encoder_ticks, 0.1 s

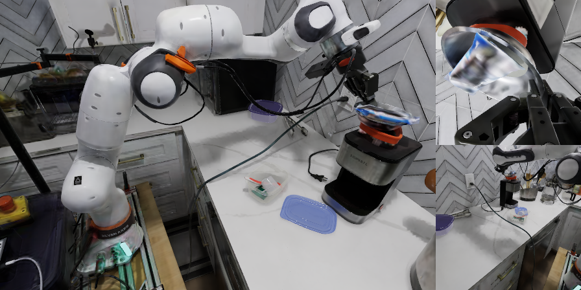R joints -13 25 4 -66 -36 114 23, 752 -248 321, 28 -57 -77, 48 78 -40, 9. Camera 116 -560 583, 36 74 -58, 89 -45 -2
1901,2329,2095,1300,1642,3342,2307,9

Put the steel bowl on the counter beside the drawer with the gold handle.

1944,2228,2108,1181,1628,3334,2372,0
